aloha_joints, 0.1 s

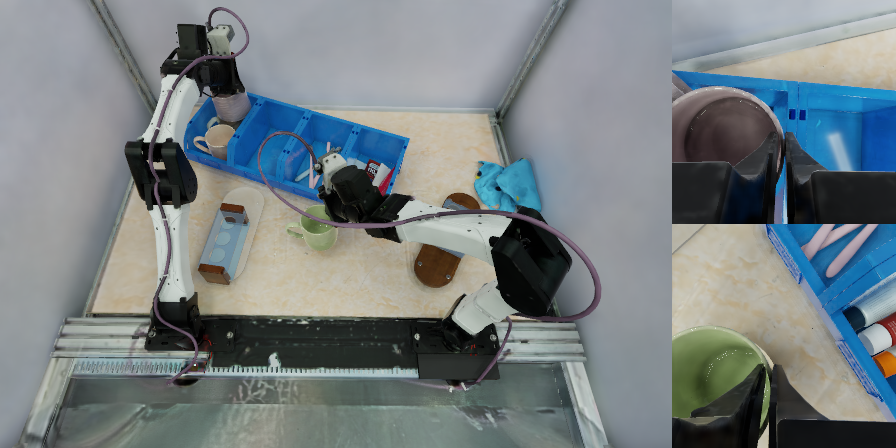R joints 50 85 52 -5 11 8, 280 -8 130, 63 49 -61, 60 -80 -2, 7. L joints 0 140 141 -38 19 1, 636 244 190, 75 -34 -56, -29 -94 18, 5. Camera -184 -14 874, 49 -1 -87, 1 -100 2
[-0.005, 2.442, 2.464, -0.655, 0.331, 0.024, 0.06, 0.881, 1.486, 0.911, -0.079, 0.186, 0.147, 0.09]

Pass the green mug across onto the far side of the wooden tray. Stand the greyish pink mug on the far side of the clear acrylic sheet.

[-0.003, 2.390, 2.470, -0.655, 0.293, 0.014, 0.00, 0.805, 1.336, 1.022, -0.298, 0.133, 0.117, 0.00]
